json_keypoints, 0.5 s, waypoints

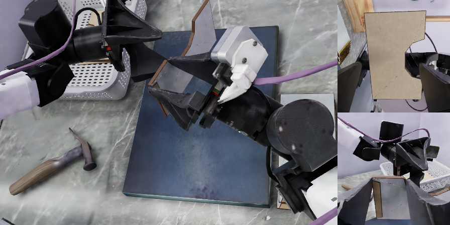R 251 -17 301, 39 84 38, 91 -42 -1, 49. L 338 23 249, 19 -98 -8, -3 -9 100, 85. Camera -19 -189 717, 43 33 -84, 13 -95 -30
{"right": {"points": [203.9, -118.0, 255.8, 219.1, -2.6, 301.1, 282.1, -31.6, 300.7]}, "left": {"points": [315.7, 140.1, 259.1, 336.7, 18.1, 301.7, 339.7, 27.2, 197.2]}}

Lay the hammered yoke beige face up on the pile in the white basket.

{"right": {"points": [205.6, -117.4, 258.4, 240.9, -11.0, 303.3, 264.8, -22.1, 303.1]}, "left": {"points": [315.8, 140.4, 259.0, 336.6, 18.5, 302.5, 339.3, 27.1, 197.5]}}
